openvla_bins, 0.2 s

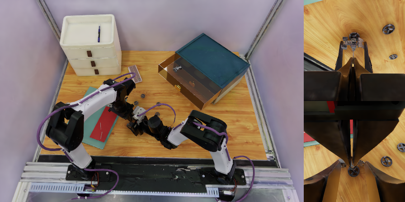R -105 109 996, -83 -31 46, 52 -74 43, 44. L -111 89 969, 1 49 87, 53 -74 41, 0. Camera 957, -1 -51 -86

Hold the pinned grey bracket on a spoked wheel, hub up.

128 127 127 128 128 128 113 128 129 132 128 128 128 0
